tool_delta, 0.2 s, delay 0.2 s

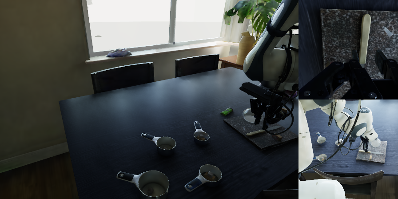R 449 425 620, 1 100 3, -37 -2 93, 32. Camera 483, 0 45 89, 100 0 0

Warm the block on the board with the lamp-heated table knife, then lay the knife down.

R503502523503502503499
